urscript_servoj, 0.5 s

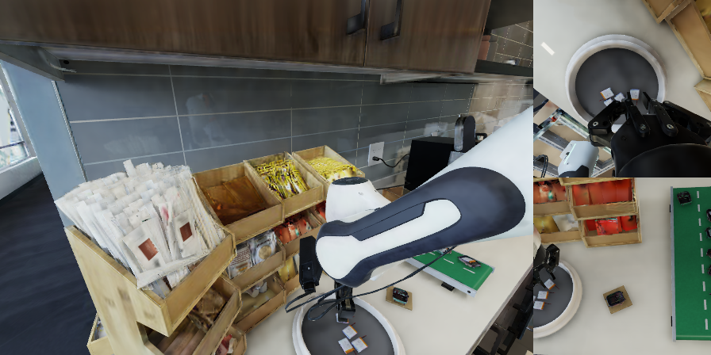R joints -62 -25 83 -146 36 136 124, 416 141 39, -1 -1 -100, 75 -67 0, 31. Camera 167 491 528, 81 -49 -32, -53 -85 -4
servoj([-1.0790, -0.4435, 1.4513, -2.5398, 0.6358, 2.3687, 2.1561])
rq_move(166)

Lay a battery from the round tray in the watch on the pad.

servoj([-1.1025, -0.4235, 1.4868, -2.5479, 0.6466, 2.4125, 2.1574])
